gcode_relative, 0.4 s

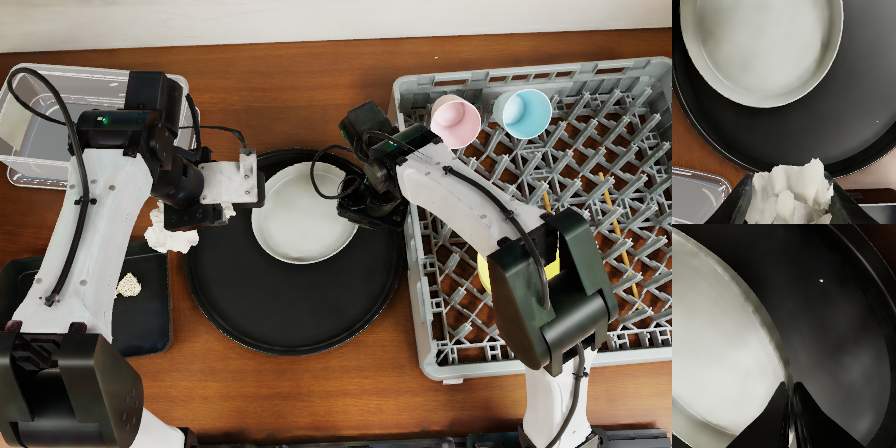R 363 -15 63, 4 24 -97, -29 -93 -24, 4. L 343 187 176, 9 -27 -96, -100 -5 -8, 37. Camera 32 28 894, 36 -1 -93, -4 -100 -1

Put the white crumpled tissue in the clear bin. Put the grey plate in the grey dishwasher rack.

T1 G91 G1 X-4.2 Y-35.1 Z30.0 A0.2 B-0.3 C-1.5 S0.0
T2 G91 G1 X16.2 Y20.3 Z17.5 A1.8 B-2.0 C0.6 S15.5
